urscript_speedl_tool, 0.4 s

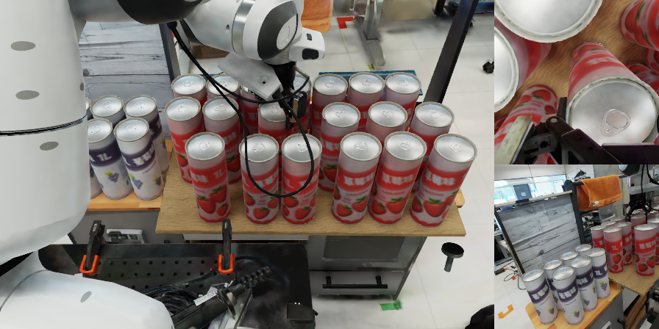R 38 655 717, -1 100 -1, -70 0 72, 79. Camera 908, -3 75 67, 100 4 0

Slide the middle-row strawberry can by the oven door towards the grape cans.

speedl(in_tool([0.023, 0.034, 0.000, 0.00, 0.00, 0.00]), a=5)
rq_move(51)
